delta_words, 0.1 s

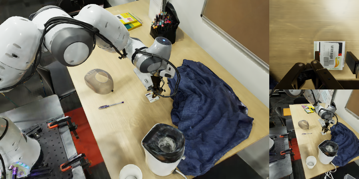R 94 865 673, -9 99 -5, -46 1 89, 52. Camera 904, 0 78 63, 100 0 0

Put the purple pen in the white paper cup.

R left 29 up 21 near 3 tipnear 4 cw 4 tipleft 12 close 16
